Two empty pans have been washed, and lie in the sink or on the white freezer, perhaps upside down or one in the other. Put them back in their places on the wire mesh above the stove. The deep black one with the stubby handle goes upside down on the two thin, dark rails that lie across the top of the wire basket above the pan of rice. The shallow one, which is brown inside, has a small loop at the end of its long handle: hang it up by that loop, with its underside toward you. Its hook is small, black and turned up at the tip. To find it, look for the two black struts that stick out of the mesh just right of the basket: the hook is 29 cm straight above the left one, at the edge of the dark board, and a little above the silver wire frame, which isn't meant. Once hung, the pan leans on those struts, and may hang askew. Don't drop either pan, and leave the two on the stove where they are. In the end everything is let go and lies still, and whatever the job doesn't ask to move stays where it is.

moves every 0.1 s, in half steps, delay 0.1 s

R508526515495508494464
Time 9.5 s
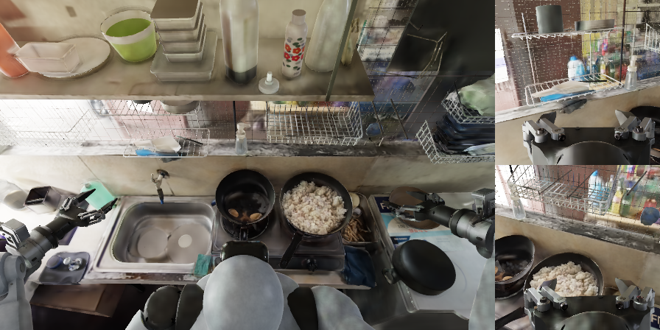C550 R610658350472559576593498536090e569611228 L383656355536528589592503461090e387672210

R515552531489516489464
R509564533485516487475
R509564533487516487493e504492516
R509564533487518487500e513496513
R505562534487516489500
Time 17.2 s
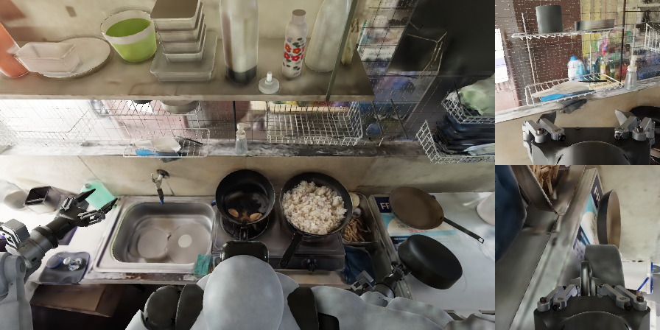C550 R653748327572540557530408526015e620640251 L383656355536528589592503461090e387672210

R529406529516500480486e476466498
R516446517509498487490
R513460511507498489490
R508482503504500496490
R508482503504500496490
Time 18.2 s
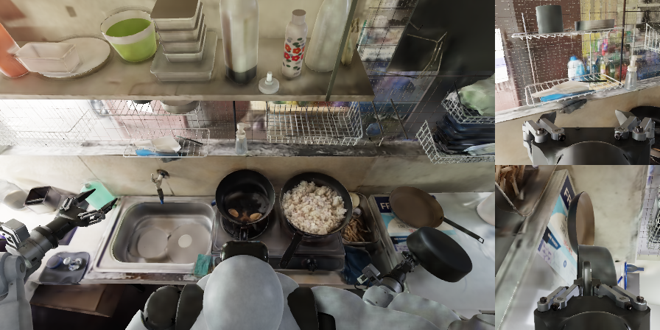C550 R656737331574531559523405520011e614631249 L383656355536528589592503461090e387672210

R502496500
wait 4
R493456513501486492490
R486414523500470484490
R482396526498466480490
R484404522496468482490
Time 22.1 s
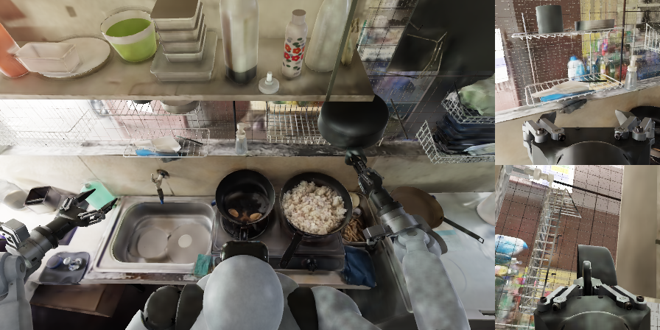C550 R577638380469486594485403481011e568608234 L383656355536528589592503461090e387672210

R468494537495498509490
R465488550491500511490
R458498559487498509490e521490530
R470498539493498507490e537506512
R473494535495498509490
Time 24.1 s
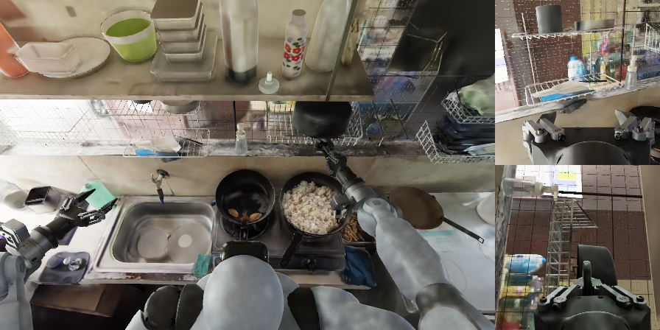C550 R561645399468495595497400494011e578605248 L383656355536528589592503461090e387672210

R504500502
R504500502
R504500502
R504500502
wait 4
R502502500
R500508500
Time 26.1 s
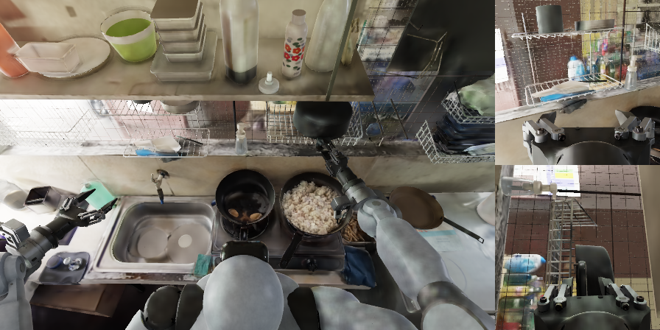C550 R562646399468494595499400493040e579605248 L383656355536528589592503461090e387672210

R527504489500508500500
R556504478500516500500
R548500481500514500500
R549500483500516500500
R562500478500520500500
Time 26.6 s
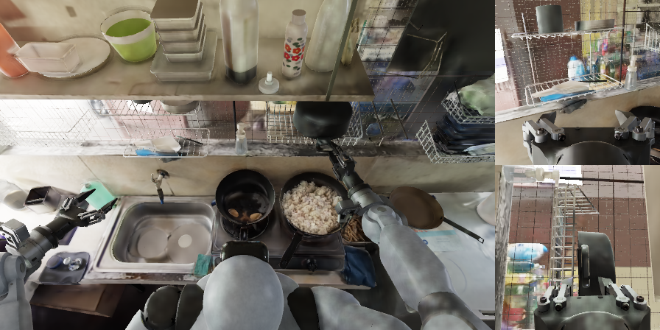C550 R571647395478494597498400494040e577606244 L383656355536528589592503461090e387672210

R548500481500514500500e499512470
R551500491502514498500e508512481
R564500496502518496500
R564500496502518496500
R566500501502520496500
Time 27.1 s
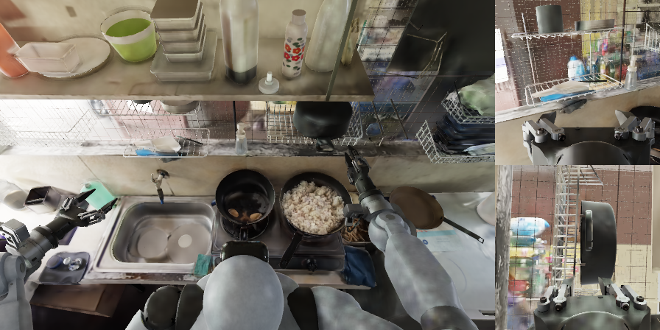C550 R586647392492494600494400494040e576607241 L383656355536528589592503461090e387672210

R573502509501522494500
R575504511501522492500e518498516
R551502507502514496500e519504508
R547508505500514498500
R565512506499520494500
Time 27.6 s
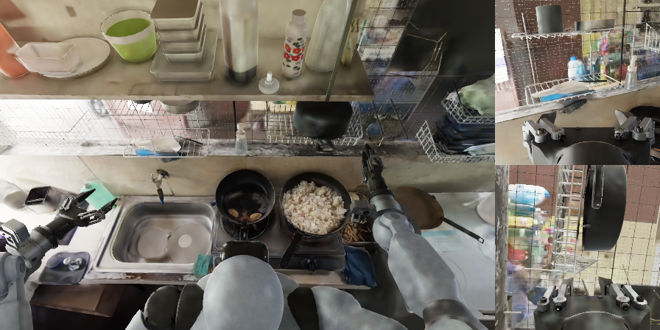C550 R602648394509494599488401495040e577606244 L383656355536528589592503461090e387672210

R573514507499524494500
R549508505500516496500
R545516504500514496500
R562522500500520496500e521500528
R570532499498524498500
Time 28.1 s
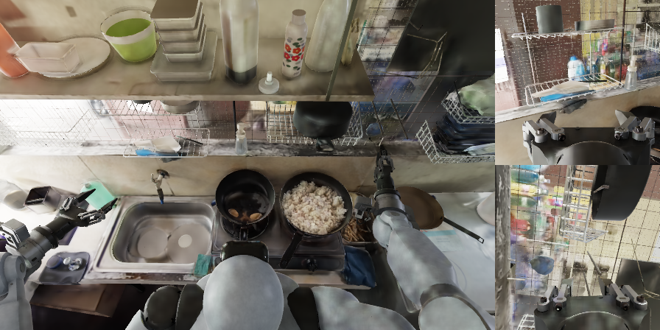C550 R617652395526493596482402498040e578604251 L383656355536528589592503461090e387672210

R544518500498516498500
R538526498496514498500
R554534495498520498500
R560544494496524498500
R538532496496516500500
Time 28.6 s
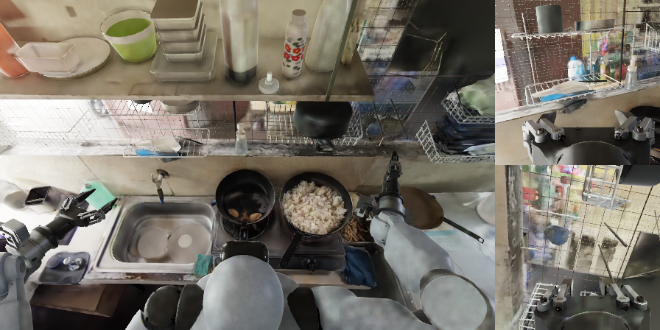C550 R631660393543495590481402504040e583604259 L383656355536528589592503461090e387672210

R534530497498514500500
R549538491496520498500
R553550491494522501500
R534530497498514500500
R534532497496516500500e495494555
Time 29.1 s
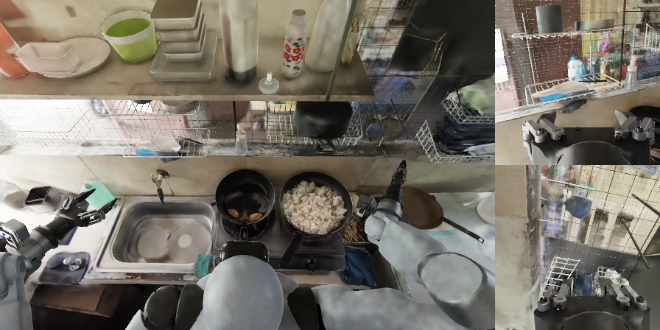C550 R642669391556498583481402510040e587605269 L383656355536528589592503461090e387672210

R549538491496522498500e489492571
R554546493494522497500
R536532494496514500500
R534532495496514500500e484498562
R549538491496522498500e479500587
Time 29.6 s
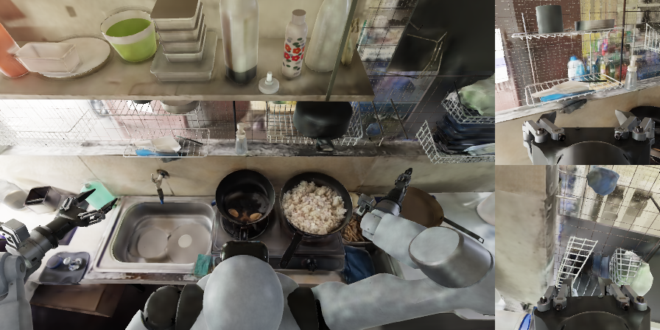C550 R653678388570501571484403516040e588606283 L383656355536528589592503461090e387672210

R554546493494522497500
R534530497496514498500
R536532494496516500500e481508566
R550538493496520498500e471514589
R554544495494522497500
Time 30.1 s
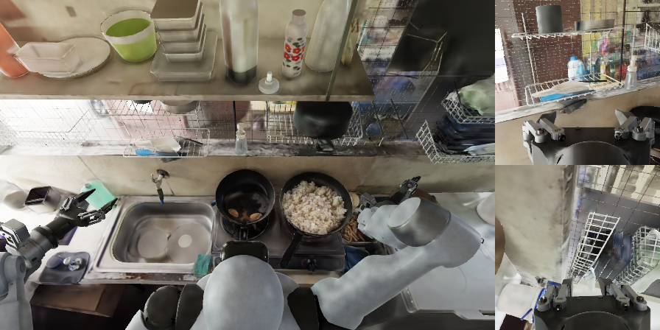C550 R665688386582503558487404523040e585608300 L383656355536528589592503461090e387672210

R536528496496516498500
R534528497498514498500e478520564
R549538491496520498500e470530583
R556544492494522497500
R536528496496514498500
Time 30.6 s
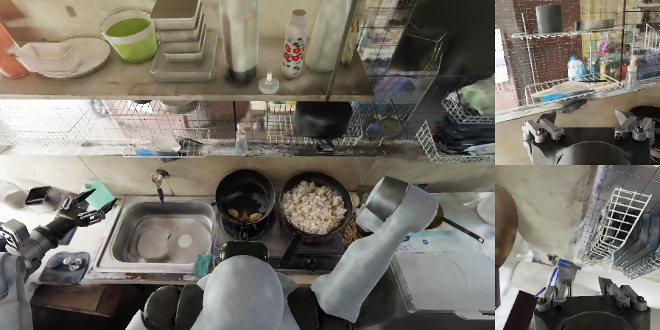C550 R677698383591504542490405529040e582615318 L383656355536528589592503461090e387672210

R534532497498510502500e483528550
R547542489498514502500e482536560
R555544488494516501500
R537530492496510500500
R535530490498506502500e499528530
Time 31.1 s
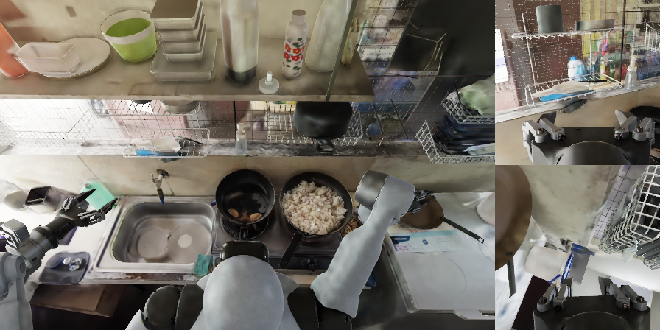C550 R686707381594506532495406533040e582624329 L383656355536528589592503461090e387672210

R543544488499506506500e503536534
R553548485496506504500
R537530488
R535534486501500506500
R541546488501496508500
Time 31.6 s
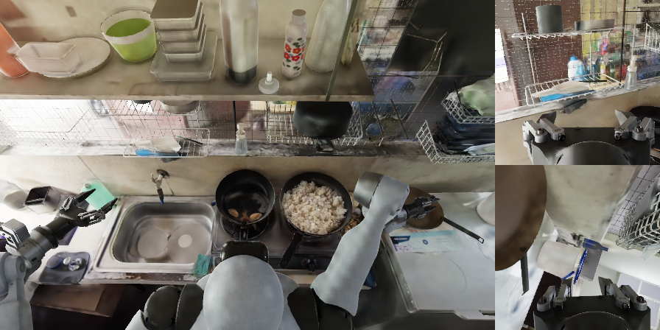C550 R696717380595511530501406533040e586631334 L383656355536528589592503461090e387672210

R552554477499498510500e536532502
R535536484499498506500e520522504
R533530487501492506500
R539548486501488512500
R549558471501490514500
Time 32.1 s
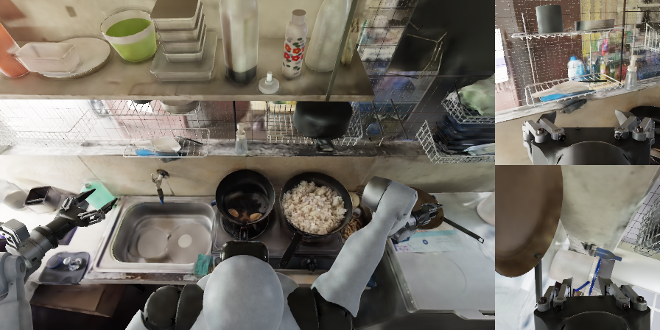C550 R707731376590521538508406534040e595637332 L383656355536528589592503461090e387672210

R532534483501492508500
R536528478501488510500
R538530482504482516500
R545528465501488514500
R527510485503492506500
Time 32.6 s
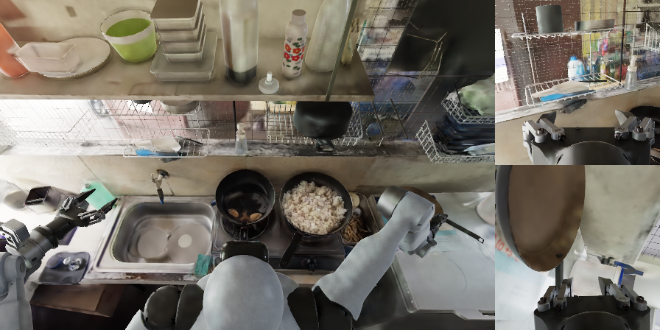C550 R714740372582530549514407534040e604641327 L383656355536528589592503461090e387672210

R521508490502494504500
R521512490503492508500
R524514483501492508500
R521508488500494504500
R515506492502496504500
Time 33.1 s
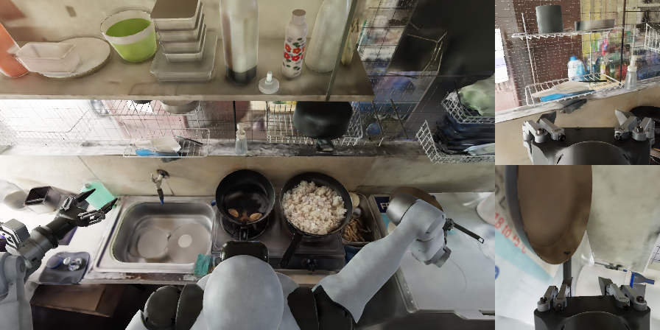C550 R719743370577533555516407534040e609643323 L383656355536528589592503461090e387672210

R511508493500496504500
R513508491500496502500
R513506493500496502500
R513508489500498504500
R509506493
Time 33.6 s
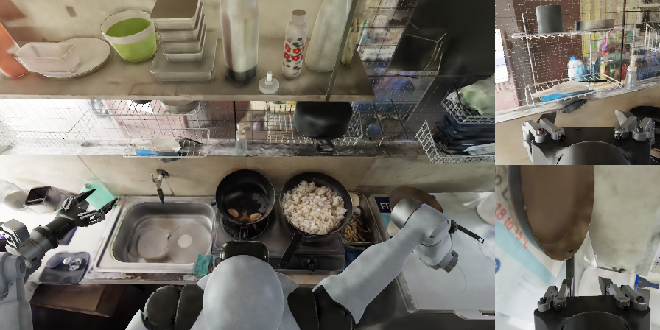C550 R721745369573536558518408534040e612645321 L383656355536528589592503461090e387672210

R506502495
hold
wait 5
R519522508500498500495
R538544516500498500495
R538546516
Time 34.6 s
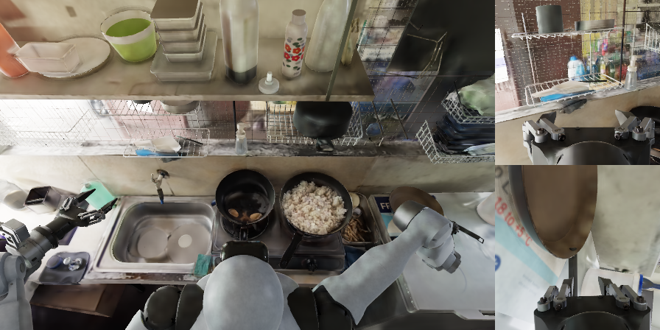C550 R725750369573536558519408534036e615650320 L383656355536528589592503461090e387672210

R537534524502498498500
R537528526
R530522517
R526512519
R524508520
